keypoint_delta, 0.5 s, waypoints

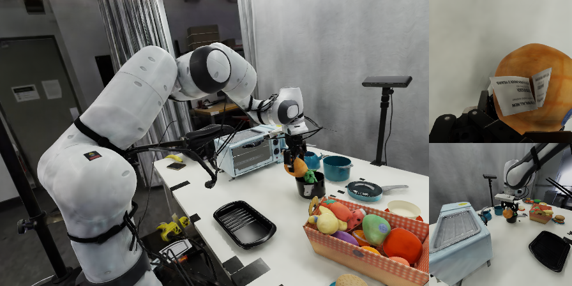R 284 443 834, 2 100 -2, 74 0 68, 87. Camera 554, -5 31 95, 98 18 0

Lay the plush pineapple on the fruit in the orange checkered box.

R498497499500499501500499501
